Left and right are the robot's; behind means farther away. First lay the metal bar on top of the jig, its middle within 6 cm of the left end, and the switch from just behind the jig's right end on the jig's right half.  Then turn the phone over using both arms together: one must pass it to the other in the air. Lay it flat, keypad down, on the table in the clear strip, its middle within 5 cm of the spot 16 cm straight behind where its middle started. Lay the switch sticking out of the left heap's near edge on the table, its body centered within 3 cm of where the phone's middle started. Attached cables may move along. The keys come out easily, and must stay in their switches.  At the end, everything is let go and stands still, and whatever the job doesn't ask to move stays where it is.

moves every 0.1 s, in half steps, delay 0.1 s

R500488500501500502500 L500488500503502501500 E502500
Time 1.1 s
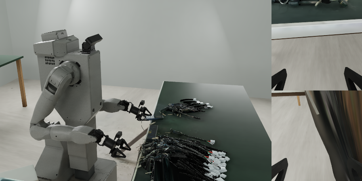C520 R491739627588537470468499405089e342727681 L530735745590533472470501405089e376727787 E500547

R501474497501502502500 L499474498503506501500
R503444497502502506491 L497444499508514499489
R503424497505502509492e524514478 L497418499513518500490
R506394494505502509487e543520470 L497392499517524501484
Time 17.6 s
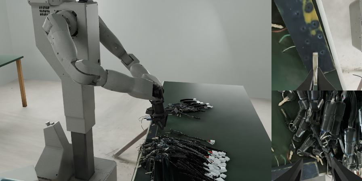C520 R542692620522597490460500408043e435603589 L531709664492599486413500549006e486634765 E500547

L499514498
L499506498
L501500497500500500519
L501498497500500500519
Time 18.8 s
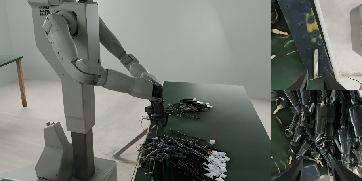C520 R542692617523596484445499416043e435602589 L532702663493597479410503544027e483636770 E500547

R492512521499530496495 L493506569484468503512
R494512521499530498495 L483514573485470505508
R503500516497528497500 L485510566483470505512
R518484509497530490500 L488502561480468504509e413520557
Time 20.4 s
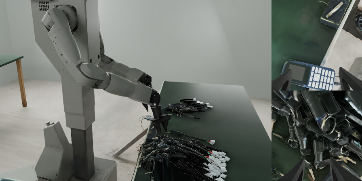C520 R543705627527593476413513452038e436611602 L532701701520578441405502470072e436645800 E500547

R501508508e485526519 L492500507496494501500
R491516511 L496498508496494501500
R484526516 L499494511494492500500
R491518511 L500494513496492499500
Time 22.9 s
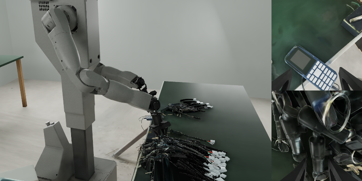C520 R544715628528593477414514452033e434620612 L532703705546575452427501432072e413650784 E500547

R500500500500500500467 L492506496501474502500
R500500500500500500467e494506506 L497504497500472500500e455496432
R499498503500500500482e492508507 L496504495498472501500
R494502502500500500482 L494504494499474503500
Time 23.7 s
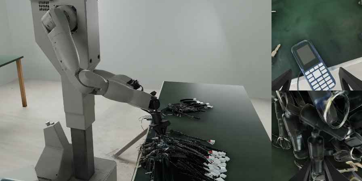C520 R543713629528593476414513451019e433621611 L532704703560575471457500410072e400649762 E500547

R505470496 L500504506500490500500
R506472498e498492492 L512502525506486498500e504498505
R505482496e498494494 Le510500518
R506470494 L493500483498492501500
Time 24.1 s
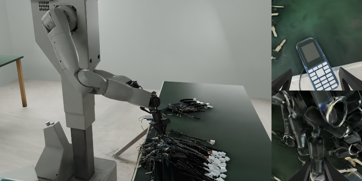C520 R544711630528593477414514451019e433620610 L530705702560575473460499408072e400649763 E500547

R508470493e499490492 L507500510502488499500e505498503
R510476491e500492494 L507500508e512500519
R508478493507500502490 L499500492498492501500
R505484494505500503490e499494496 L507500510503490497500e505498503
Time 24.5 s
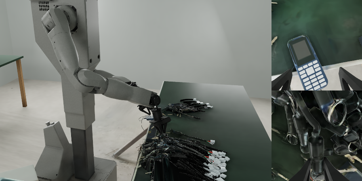C520 R543709631527594479414513450019e433620609 L531706704562575478467500406072e401649765 E500547

R506484487e499496496 L503498503e512500517
R503482491504502501490 L499500492498490501500
R504482492505502503490e500492494 L509498510502488499500e509498501
R503484491e500492494 L506496505e516500518
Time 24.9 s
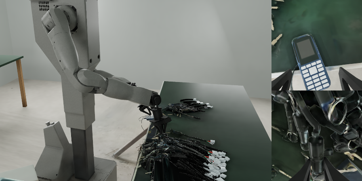C520 R543707631525595483414514451019e432619609 L531706706564575485476501403072e402649765 E500547

R495480497508500499490 L501496489499492498500
R492484501510502499490e483502493 L509498510503488497500e509498503
R497488490e487502498 L506498505e516500518
R485492500509500501490 L501498491498492501500
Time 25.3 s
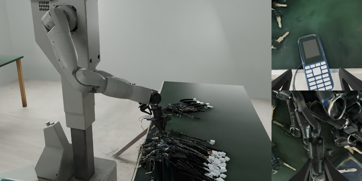C520 R543705631525596487413516453019e431618607 L530706703564575485479499402072e403650765 E500547

R487492504509500503490e485500492 L509498510502490499500e511498503
R468494510512500498490 L506500506502484499500
R478490505507500496490e467506488 L504496492499492498500e511498501
R466494506509500495490 L503500501500488500500
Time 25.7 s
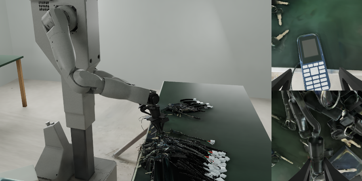C520 R538705635525597494414520453019e427619605 L531707705566575493488500401072e404650765 E500547

R472498505508500498490 L504498499500490500500
R469496508507500496490 L506498506502490499500
R486492502505502496490e472508498 L503496497e518500517
R486490502507502496490e468510500 L504496499501496497500e519500519
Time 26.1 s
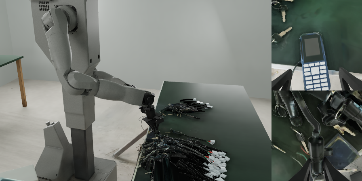C520 R532706637527596499414523454019e420621603 L530707704565576496495499400072e404650764 E500547

R481492506507500496490 L509496503501496497500
R478494509507498496490 L512498517504492499500
R480496502 L499498496
R489492497503502497490e474510504 L495496483497498499500
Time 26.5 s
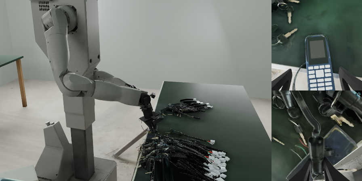C520 R528707639528596503415526454019e415622602 L532707706566575499497501400072e406650765 E500547

R499488496e482510508 L496496489e513500515
R496492499 L498498494
R487498504502498499490
R490492503503498497490 L505498509502496499500
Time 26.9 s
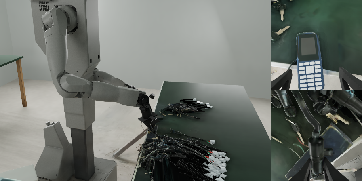C520 R527705640530595505415529456019e412624602 L531707704567575498497500400072e406650765 E500547

R490492501505500496490
R494494494e482510508 L497498497
R499492492e487510511 L499498496
R502494493 L499498496
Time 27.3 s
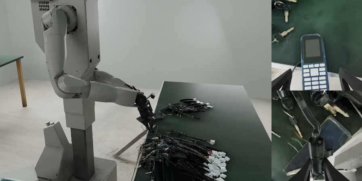C520 R525706639531595507415531457019e409625602 L531707704567575499498500400072e407650765 E500547

R503494501
R504490501
R505490496
R503492497
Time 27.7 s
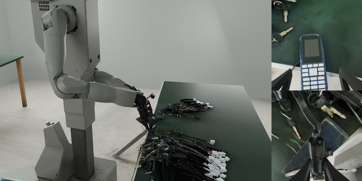C520 R524706640530595508415531457019e409625603 L531707704567575499498500400072e407650765 E500547

R505492496
R502494499
hold
hold
hold
hold
hold
hold
L500496500
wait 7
R501508504 L501510504500498500500
R502518508 L504524507500496500500
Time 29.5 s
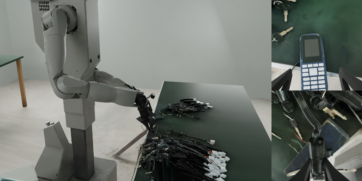C520 R525705640531595507416531456019e409625603 L532708704567574499499500400072e407650765 E500547

R501524510 L504530507
R500524506 L502528506
R497520505e496514520 L503520503
R497514503e494514521 L505518503
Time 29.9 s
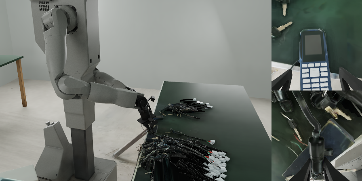C520 R526709640531595507416531456019e409627606 L531714705567575501500501400072e408650765 E500547

R494510506 L504514501
R495508504 L504508501
R498504501499500503520 L503504501
R498502501499500503520
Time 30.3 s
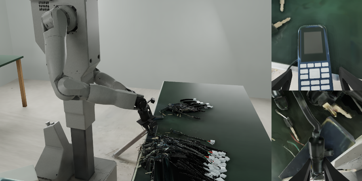C520 R525711641531595507415531457021e409629607 L532716705566575501500501400072e409650765 E500547

R497500499500500500517
hold
R499482498 L503498501500498500460
R500462500 L503498501500498500460
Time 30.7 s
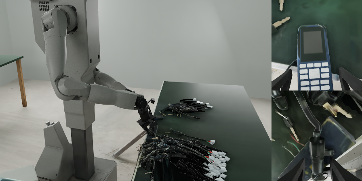C520 R525710642531595507415531456038e409629608 L532717705566575501500501400058e409650765 E500547

R498466501e491498499 L502498499500500500460
R500476494e492500501 L500498500500500500460
R499482498 L500496500500500500460
R494486508502498499500 L500496500500500500460
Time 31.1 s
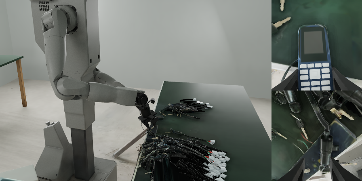C520 R527704641532595507415532457038e408628607 L532717705566575501501501400049e409650765 E500547

R500478515508498491500 L500490500
R506474513510498486500 L500484500
R507480515512496484507 L500470500498500501490
R511486520515496481507 L500458500494500500490
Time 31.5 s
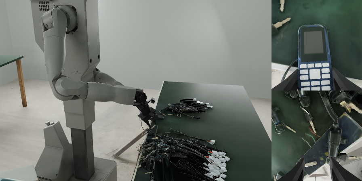C520 R529699645540591513420542457041e405629607 L532715705566575501500501400049e408650765 E500547

R512490525516494478507 L504456499485502500490
R509492527516494478500e467520523 L503464497478504505490
R508492525516496478506e465524530 L507472496472504505490
R508498531518496477500 L512476498468504504490
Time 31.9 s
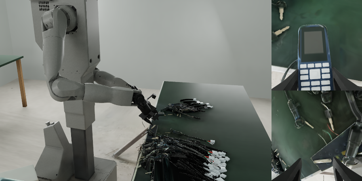C520 R534695646556580524431560461049e401631608 L534707704564576488499486401049e408650767 E500547

R506500546519492479506 L509480495464506505490e505498536
R512496536518494477500 L509480495464506505490e507498536
R515492529516496478506e484522535 L510480499466506505490
R515492527516496478500e486524540 L513478502468504504490
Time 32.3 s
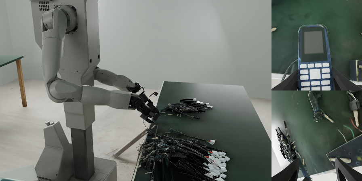C520 R537694654566565536444576466056e398634612 L537704702561572466496460408049e409650772 E500547

R514494537518496477506 L508478493464506505490
R509500541518494477500 L507478489464506505490
R513496534516494478506 L509482495466506507490
R514494529516494478500 L509482495464506507490
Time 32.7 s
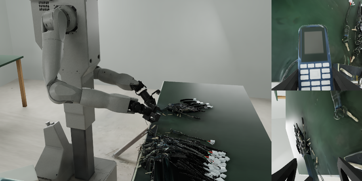C520 R541691660576547546460588475063e397637618 L539699700557562446494437422049e410650774 E500547

R516490531516494478505 L511482494464506505490
R516492531516494478500 L515478493466506505490
R519492532518494477506 L514478491466506505490
R520488531517496476505e520512538 L514476491464506505490
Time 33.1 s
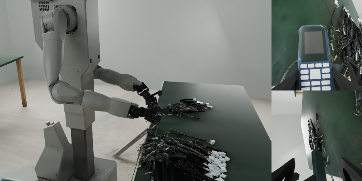C520 R544690666580527554477596485069e399639622 L540697699552549430495420441049e413651776 E500547

R522486531515496476506e525510538 L515476493464506505490
R520486536516496478500 L515476493464506505490e530498516
R521488533513496483500 L517474493464506505490e533496519
R521488533512496484500 L515478495466506505490
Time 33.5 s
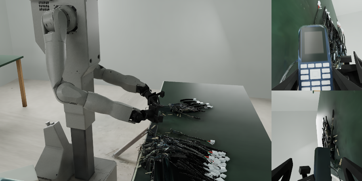C520 R548688672581508558493600495074e404641629 L543692697547530417497407465049e417651777 E500547

R520490536507496489500 L515478493468506504490
R516494531504498494500 L510480493472504503490
R510492526 L511482494478504503490
R507494515 L508488498486502502490e522494522
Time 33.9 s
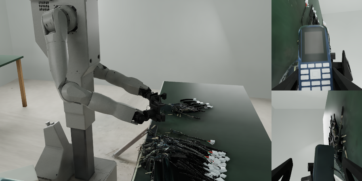C520 R551687677581501559499600500074e408642633 L545691697544515411499402483049e423650779 E500547

R504496513 L508484498488502502490e524494528
R504498513 L506484500487504500490
R505498515 L512484505484502501490
R505498515 L508488498486502502490
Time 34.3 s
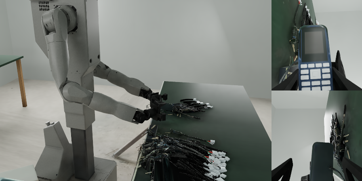C520 R551686680580501559499600500074e409642634 L546688696542507410499400492049e426650781 E500547

R504498513 L503488497488502502490e518494515
R504498511 L503486497488502502490e519494521
R502498508 L504488499494502500490
R501498504 L508490506
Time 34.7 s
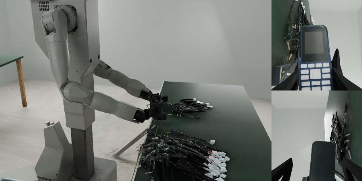C520 R552686682580501559499600500074e410643635 L546688695541502409502400498049e429650782 E500547

L505490503
L500492500
L500492500
L500494500
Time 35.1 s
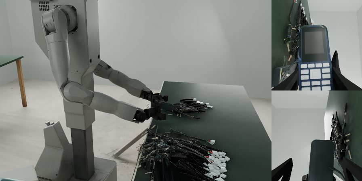C520 R552686682580501559499600500074e410643635 L547688695541502409501400499049e429650783 E500547

L500494500
L500496500
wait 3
R504502518503500501500
R508506533
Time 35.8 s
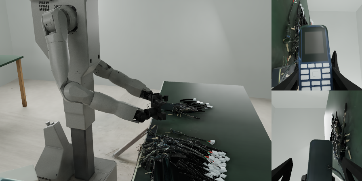C520 R552687682581501559499600500074e410643636 L547688695541501409501400499049e429650783 E500547

R505502530
R505498530503498501500
R507498523
R508498518
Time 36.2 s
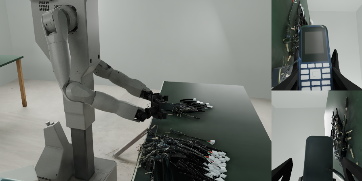C520 R554688688580501560498600501074e412643639 L547688695541501409501400499049e429650783 E500547

R507498515
R504496520
R504496518
R504498511
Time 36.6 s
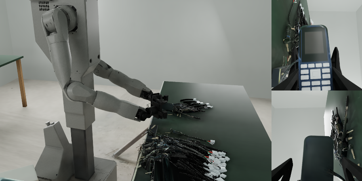C520 R555688691580501560498600501074e413643641 L547688695541501409501400499049e429650783 E500547

R503498510
R505496509
R503496510
R502496508
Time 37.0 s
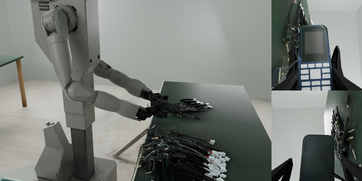C520 R555688693580501560498600501074e414643642 L547688695541501409501400499049e429650783 E500547

R501498504501500502460
R501498502501500502460
R500494500502500499460
R500494500502500499460 L499496498
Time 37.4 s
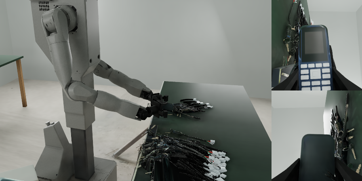C520 R555688694580502560497600500049e414644643 L547688695541501409501400499049e429650783 E500547

R500494500502500499460 L500496500
R500496500502502499460
R500496500
R499496503
R501496502 L499496498
hold
R500496500
R500496500
hold
L500498500500500500524
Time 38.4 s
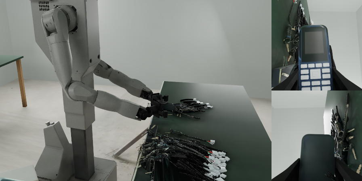C520 R555688694580502560497600501049e414644643 L547688696541501409501400499049e429650783 E500547

L500498500500500500524
L500498500500500500521
Le509494520
L499500511e509492529
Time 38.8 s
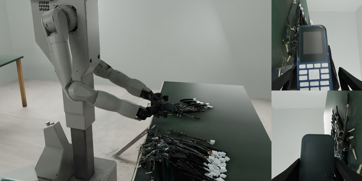C520 R556688694581502559497600501049e414644643 L547687695542500409501400501070e430649784 E500547

L501500523
R502498499494498502490 L505500541503500497500
R506502500488498502490 L501500550503502497500
R514506498476498504490 L498502553506510492500
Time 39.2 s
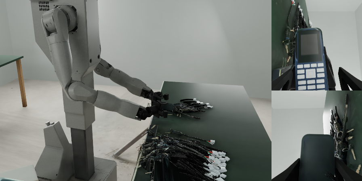C520 R556689694580504559496600499049e415643642 L548686700540500409499400500070e432648790 E500547

R522508495468496506490 L498504553509514489500e536476574
R529500491466496505490 L501502542512520484500e554470577
R532500488464498505490 L507496536514524477500
R532502488462498506490 L517494534515524474495
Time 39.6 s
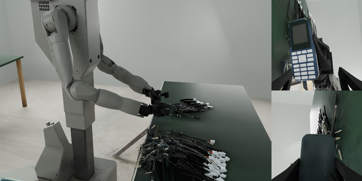C520 R559693695578523558490596475049e418642641 L545686707526502403487401495070e439644801 E500547

R529504491462496506490 L518490530514522477495
R527504493462496506490 L512494525515522476494
R529502491463498503490e528488504 L508494525514524477500e563460541
R530500490463498503490e530488507 L509496527514524477500e565458538
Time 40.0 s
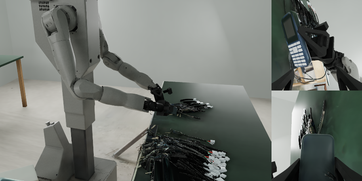C520 R563697694574543552486585449049e424639639 L546685711509507401470405491064e451639808 E500547

R530506495464498507490 L516492531515524474500
R532502500464496507490 L520488531515522474500
R532498502464496505490 L515490527513524475500
R533498498464496505490 L510492524511524475494
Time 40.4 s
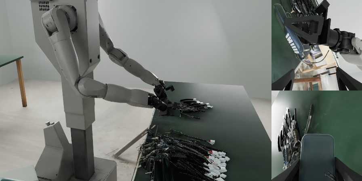C520 R568700692571559539482568429049e430637640 L547684715493516402451413489064e462632813 E500547

R533500498464496505490 L510494526514524477494
R532504496462496506490 L512492525513524475495
R531502498464496505490 L515492527513524475500
R531500498464496505490 L512494525511522475500
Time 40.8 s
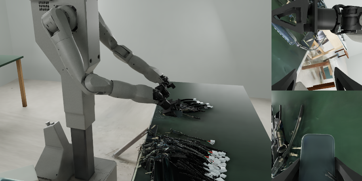C520 R572703692566571524482547414049e438633644 L547684719478528406436424492057e470626815 E500547

R531500498463496508490e544478540 L510496526511524475500
R533500498463496508490e547478548 L508500525514524477495
R533502504464498505490 L510502524514524477495
R532502502466498505490 L510498524511524475500
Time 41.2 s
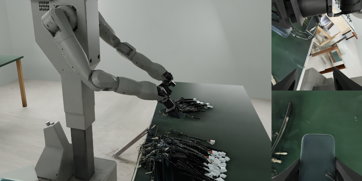C520 R577706691561579506482521404049e447629652 L548685723467540414423436499052e476621816 E500547

R530502501464496507490 L510500526511524475500
R525512498472498505490 L508502525512524477500
R523518499480498502490 L508502525512524477500
R515528500487498500490 L508500525511526475494
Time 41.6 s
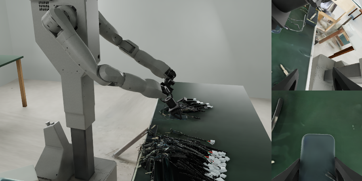C520 R581711691557582492483502401049e455625661 L548687728461553425414449509052e481617817 E500547

R508532498 L508500525511526475494
R505522496 L508500525512524477495
R505512496 L507498521512524477500
R507500496 L505500522511526475500
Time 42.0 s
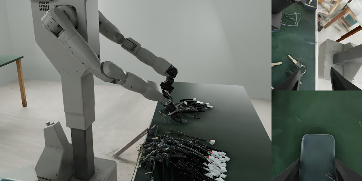C520 R580718691557582490483500401049e457622668 L550688732459567438409463521045e485613818 E500547

R510492499 L503502522511526475500
R507494496499500498518 L505502523512526477500
R505492496497500499518 L505502523512526477500
R504492494497500499516 L505500523512524477494
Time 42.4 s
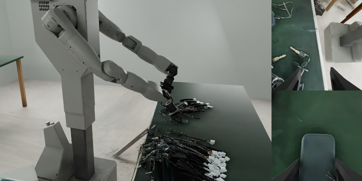C520 R581718691557582491484500401063e458622669 L550690737460579453410475536045e487609819 E500547

R504494494 L505500522511524475494
R502488493 L505502523511526475495e500488513
R499480496 L504502524512526477500e499490511
R489468493 L500506515510526480500
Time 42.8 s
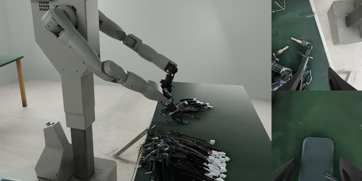C520 R582714693558581490484500401065e457623666 L552690741468589467414487550038e488607821 E500547

R478464478 L502510512510526480500
R458470455 L504512501510524480500
R446476442 L510508491508522481500
R452490448e457518423 L507506489506516486500
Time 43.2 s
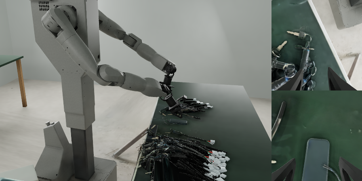C520 R578705689559580491485500401065e451626655 L553693743477595480423494563038e489606821 E500547

R453494450e457514430 L504510486505514488500
R449486445 L503514482505516488500
R444478449 L502518480507518487500
R439486442 L502518480505514490500
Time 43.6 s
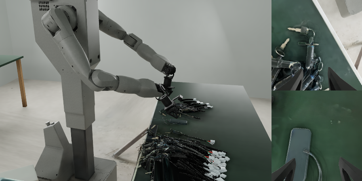C520 R569700681560580491485500401065e442630641 L555696741484598487429498570038e490606819 E500547

R437492434 L501522483502510493500
R443492438 L500524487503508495500
R459494458e454512473 L497518497501506497500
R469494468e461512483 L497516499
